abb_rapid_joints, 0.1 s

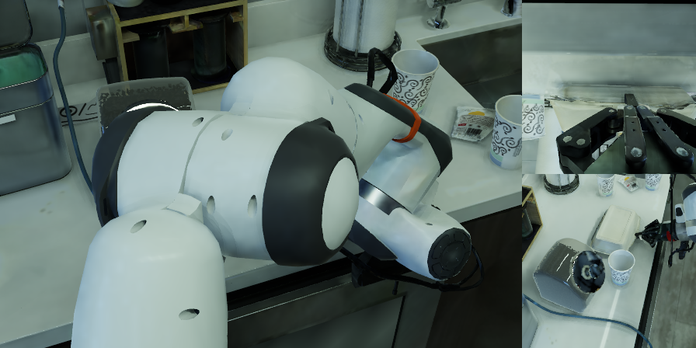R joints -25 34 -22 -111 113 130 -137, 588 -424 31, 87 3 -48, -4 100 0, 0. Camera -193 -38 859, 70 -22 -68, -30 -95 0
MoveAbsJ [-25.2,33.9,-21.7,-111.4,112.8,129.6,-136.6], vmax, fine, tool0;
g_MoveTo 0.0;

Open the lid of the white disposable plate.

MoveAbsJ [-23.5,33.3,-21.8,-109.1,110.4,133.4,-131.5], vmax, fine, tool0;
g_MoveTo 0.1;
